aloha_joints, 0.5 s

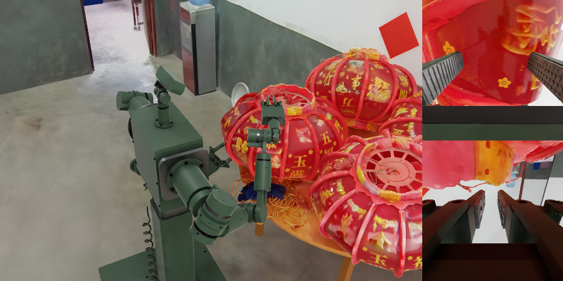R joints 149 -115 55 76 29 -46 -3, 617 148 442, 50 86 -4, -87 50 -3, 19. L joints -74 -109 76 -70 -142 82 68, 482 256 132, 74 -24 63, -58 24 78, 85. Torso joints 92. Base. Head 0 34. Camera -327 -1168 1298, 36 74 -56, 90 -44 0
[-1.286, -1.897, 1.331, -1.216, -2.487, 1.435, 1.186, 1.00, 2.604, -2.014, 0.952, 1.335, 0.503, -0.810, -0.057, 0.22, 0.092, 0.000, 0.000, 0.000, 0.000, 0.588]

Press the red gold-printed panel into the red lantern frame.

[-1.264, -1.902, 1.338, -1.261, -2.479, 1.410, 1.176, 1.00, 2.604, -2.014, 0.952, 1.335, 0.503, -0.810, -0.057, 0.23, 0.092, 0.000, 0.000, 0.000, 0.000, 0.588]
